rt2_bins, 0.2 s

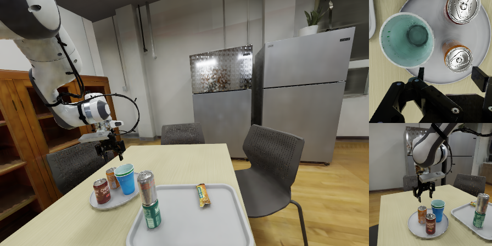R 591 269 161, 1 -7 -100, -25 97 -7, 75. Camera 87 -302 482, 92 30 -24, 29 -95 -10

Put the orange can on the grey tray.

0 127 132 126 130 129 156 33
